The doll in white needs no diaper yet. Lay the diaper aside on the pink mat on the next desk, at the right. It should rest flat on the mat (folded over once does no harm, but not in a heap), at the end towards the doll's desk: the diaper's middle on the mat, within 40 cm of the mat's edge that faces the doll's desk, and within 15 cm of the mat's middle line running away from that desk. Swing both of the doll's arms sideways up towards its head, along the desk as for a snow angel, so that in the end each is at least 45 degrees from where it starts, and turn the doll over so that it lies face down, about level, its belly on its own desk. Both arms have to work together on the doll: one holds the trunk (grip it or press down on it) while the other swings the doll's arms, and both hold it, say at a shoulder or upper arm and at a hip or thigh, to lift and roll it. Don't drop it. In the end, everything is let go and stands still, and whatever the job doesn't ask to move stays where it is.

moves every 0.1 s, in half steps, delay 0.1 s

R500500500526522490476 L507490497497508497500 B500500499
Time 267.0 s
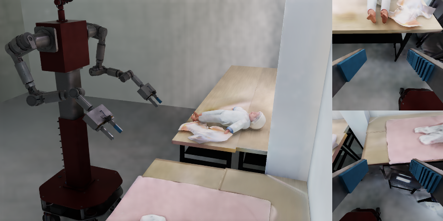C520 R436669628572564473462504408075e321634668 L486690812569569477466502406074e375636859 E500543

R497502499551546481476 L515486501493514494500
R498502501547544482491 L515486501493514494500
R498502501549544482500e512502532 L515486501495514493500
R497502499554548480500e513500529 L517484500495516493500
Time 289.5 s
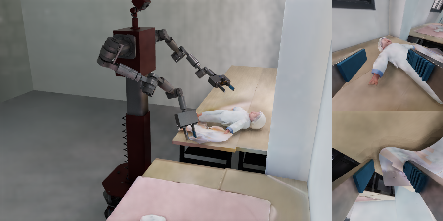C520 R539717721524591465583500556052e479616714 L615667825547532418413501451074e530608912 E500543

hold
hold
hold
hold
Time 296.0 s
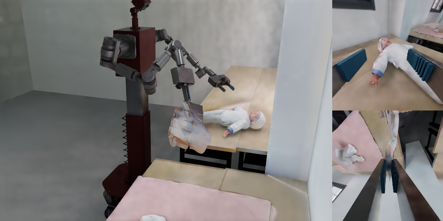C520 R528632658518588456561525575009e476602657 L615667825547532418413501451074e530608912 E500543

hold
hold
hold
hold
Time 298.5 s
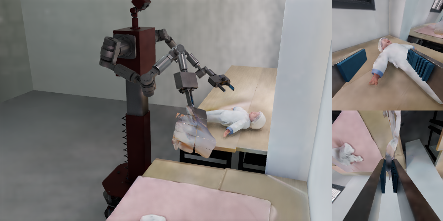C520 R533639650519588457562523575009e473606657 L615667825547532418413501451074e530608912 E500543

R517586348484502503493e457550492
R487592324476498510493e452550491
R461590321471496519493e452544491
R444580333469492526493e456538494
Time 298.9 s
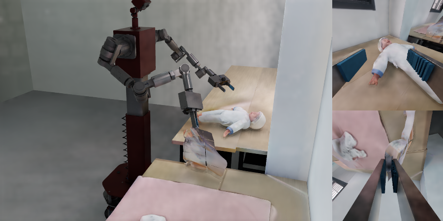C520 R534659612513581443559540571009e463617654 L615667825547532418413501451074e530608912 E500543

R435568356472490529493e461532497
R440550396479490524493e467526497
R458530441488494515493e478516497
R482512479496498506493e491508499
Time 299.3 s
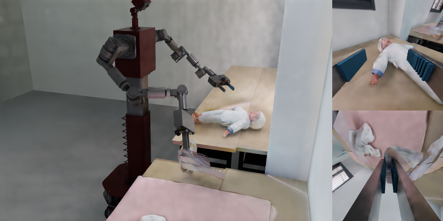C520 R521670588504573432546560566009e457622654 L615667825547532418413501451074e530608912 E500543

R499502496
hold
hold
hold
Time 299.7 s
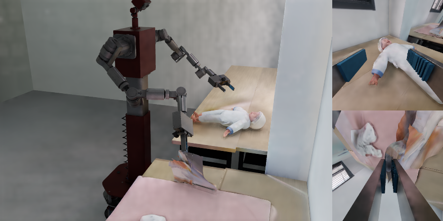C520 R521670588504572431545560566009e456623654 L615667825547532418413501451074e530608912 E500543

hold
R495510491
R492518484
R489518481
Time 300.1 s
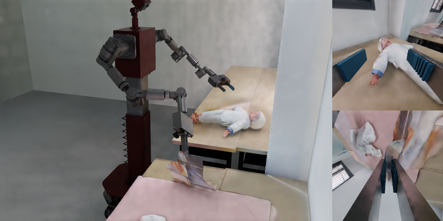C520 R521672586504572431545560566009e455623653 L615667825547532418413501451074e530608912 E500543

R490518482499500503493
R490520482
R491518480
R491518482
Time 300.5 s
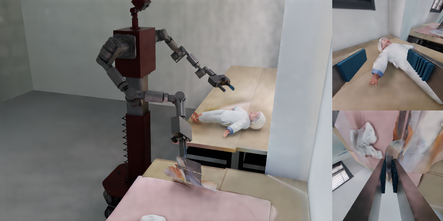C520 R519676582503572431545561565009e454623653 L615667825547532418413501451074e530608912 E500543

R492516484498500501493
R491518482
R491518482
R490518482498500501493
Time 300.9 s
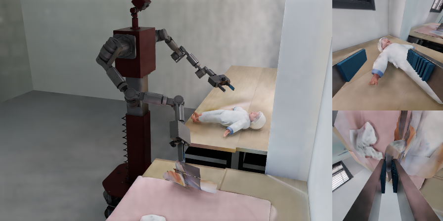C520 R517679578503572430544562565009e453623653 L615667825547532418413501451074e530608912 E500543

R490518482
R490520482
R491518482
R491518480498500501493
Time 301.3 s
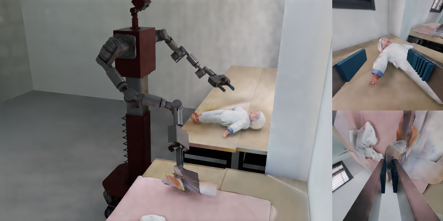C520 R515683575503571430544562565009e453624652 L615667825547532418413501451074e530608912 E500543

R491516482
R492518484
R491520482499500503493
R490518482
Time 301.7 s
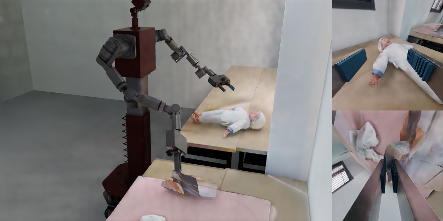C520 R512687570502570429543564564009e453623653 L615667825547532418413501451074e530608912 E500543

R490518482
R491518482
R491518482498500501493
R491518482
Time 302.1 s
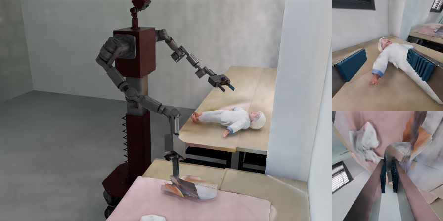C520 R510691566501570428543564563009e455623653 L615667825547532418413501451074e530608912 E500543

R492518484
R492516484
R491516482498500501493
R493518481
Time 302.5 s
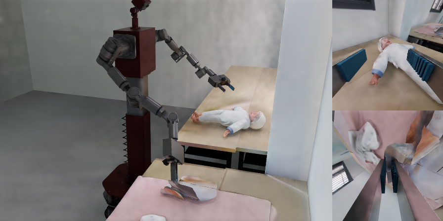C520 R508695562501569428543565563009e459621656 L615667825547532418413501451074e530608912 E500543

R494518483
R497516484498500501493
R496516482
R491522482 L500504500
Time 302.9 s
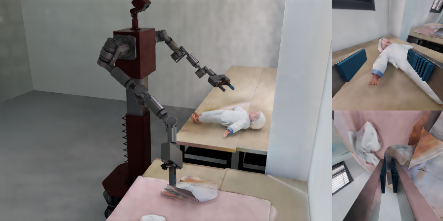C520 R507698558501568427542566562009e465621658 L615667826547532418413501451074e530609913 E500543

R490520482
R490518482 L500494500
R491516480 L500492500
R490518478 L500490500
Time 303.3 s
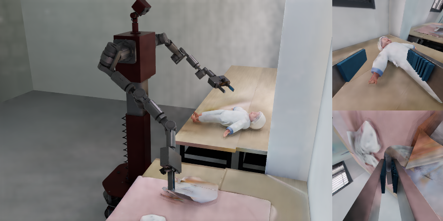C520 R505702554501568427542566562009e465626656 L615669826546532418413501451074e530612915 E500543

R490518478 L499490498
R489518481498500501493 L500492500
R489518481 L500490500
R491518480 L497488499
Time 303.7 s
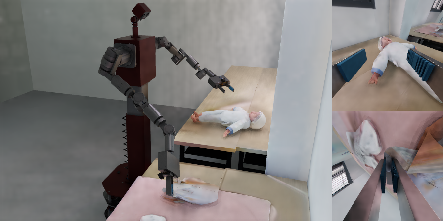C520 R503705550500568426542567562009e464631654 L615669826547532418413501451074e530615918 E500543

R491518480 L500488500
R491516482 L500488500
R492514484 L497488499
R493512486 L498488501
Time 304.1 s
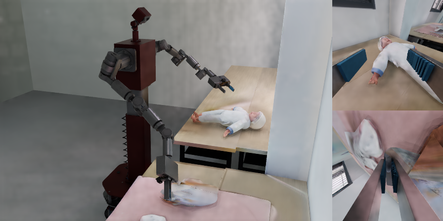C520 R501708546500567426542567562009e464635652 L615669826547532418413501451074e530616919 E500543

R493510487 L500488500
R496508489 L499486498
R494510489 L500490500
R494508489e498496488 L500492500
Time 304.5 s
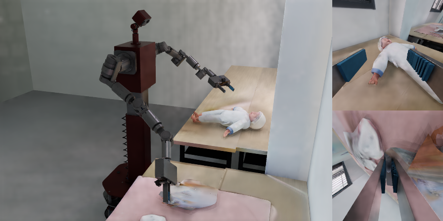C520 R499710543501568426542567562009e464636650 L615668826547532418413501451074e530617921 E500543

R497508491 L500492500
R499506492 L498494501
R497504492e495500491 L500494500
R495506493
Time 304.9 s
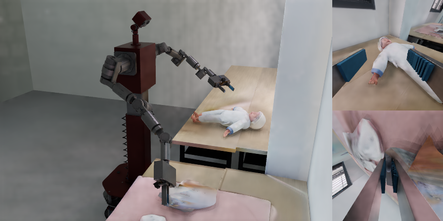C520 R499711542501568426542567562009e464636648 L615668826547532418413501451074e530617921 E500543

R496506495
R498506494
R497506492
R497506492e489506487
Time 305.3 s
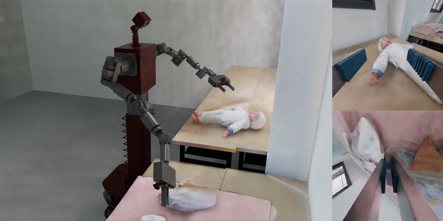C520 R498712540501568426542567562009e464636647 L615667826547532418413501451074e530617921 E500543

R497504492
R497504492
R497504492
R497506492
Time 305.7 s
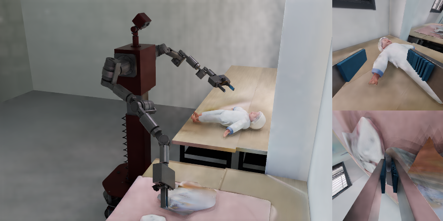C520 R498713539501568426542567562009e463636645 L615668826547532418413501451074e530618922 E500543

R498504494
Re490510497
Re491508499
Re491508499
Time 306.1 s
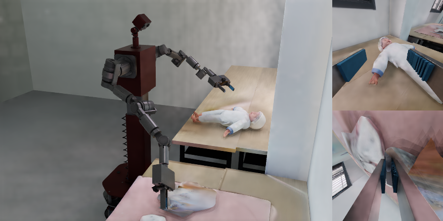C520 R497713538501568426542567562009e463637644 L615668826547532418413501451074e530618922 E500543

Re491508499
Re491508499
Re491508499
R500500500500500500533
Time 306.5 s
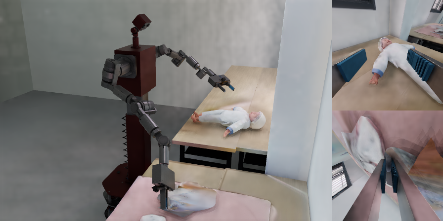C520 R497713538501568426542567562009e463636644 L615667826547532418413501451074e530618922 E500543

R500500500500500500533
R501502502500500500516
hold
hold
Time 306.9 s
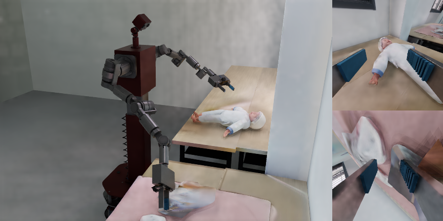C520 R497713538501568426542567561040e463636644 L615667826547532418413501451074e530618922 E500543

hold
R499470509501504504506
R500462519500500500507
R503436533e601456600
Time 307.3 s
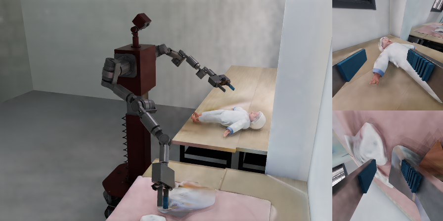C520 R497711541499569428541566563046e466634647 L615667826547533418413501451074e530617922 E500543

R502412542500504487506e599474618
R506370540496508478505e589480621 L500506500
R523366547501514461505e573490612 L499506498
R542362553504516450500e559496602 L500502500
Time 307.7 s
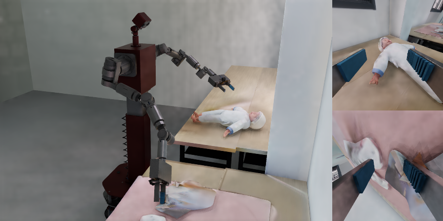C520 R490709548494574433541563566054e476629657 L615667826547532418413501451074e530617922 E500543

R562374538500510451505e542504583
R577382545502508444500e535502570
R585394555507508440500e528502562
R578412559514508442500e521502548
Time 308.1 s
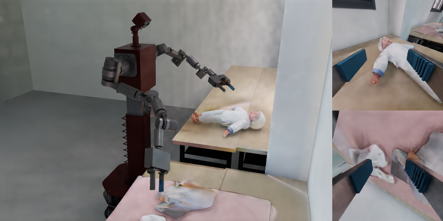C520 R491697555503578437559550564058e481629666 L615667826547533418413501451074e530617922 E500543

R563430558515508446500e513502531
R536456553516510461506
R517470547517510469506
R513472544517510471506
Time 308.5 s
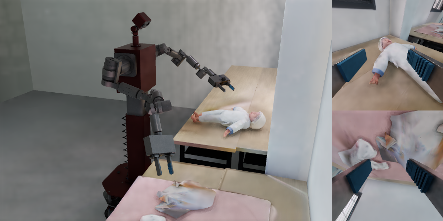C520 R500686567524581446575520563064e484629672 L615667826547533418413501451074e530617922 E500543

R513470544517510471500
R513470544515510471500
R511468543515512471500
R514468546515510471507e498510507
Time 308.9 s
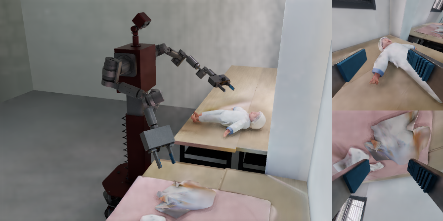C520 R501680576536581454582496557068e485629674 L615667826547533418413501451074e530617922 E500543

R513470544515510471507
R509482525509504484500
R506492504e498506501
R506496500e496510501
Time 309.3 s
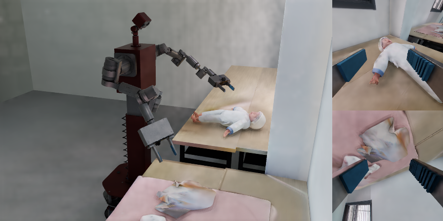C520 R502676582544579458583481552074e485629675 L615667826547533418413501451074e530617922 E500543

R504496501
R504496501
R504496499
hold
hold
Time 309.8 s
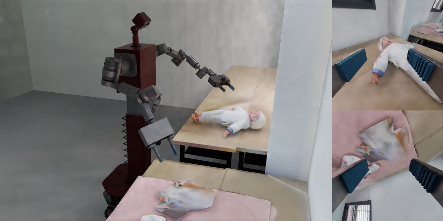C520 R502676582545579458583481553074e485630675 L615667826547533418413501451074e530617922 E500543

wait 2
B500506500
B500511500
B500515500
B500518500
B500518500
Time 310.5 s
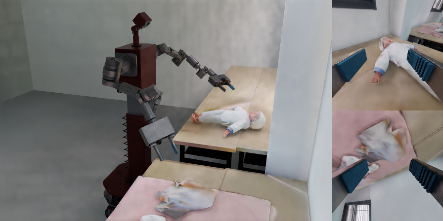C520 R504676585545579458583481553074e486630677 L616667829547533418413501451074e531617925 E500543

B499518500
B499518500
B499518500
B499518500
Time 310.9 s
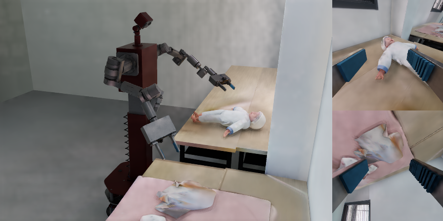C520 R505676590545579458583481553074e487630682 L618667834547533418413501451074e532617929 E500543

B499518500
B498518500
B498518500
B498518500
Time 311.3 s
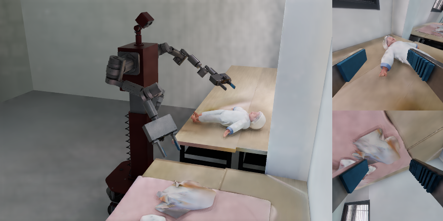C520 R507676594545579458583481553074e489630687 L619667838547533418413501451074e534617934 E500543

B499518500
B499518500
B499518500
B498518500
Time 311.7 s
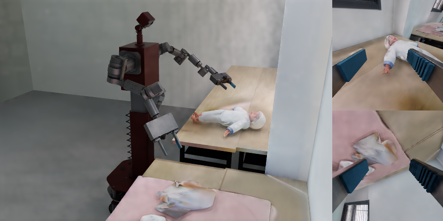C520 R508676599545579458583481553074e490630691 L621667843547533418413501451074e535617938 E500543

B498518500
B498518500
B499518500
B499518500
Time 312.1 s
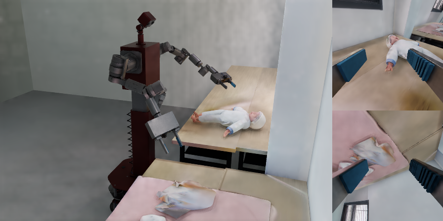C520 R510676604545579458583481553074e492630696 L622667848547533418413501451074e537617943 E500543

B499513500
B499508500
hold
hold
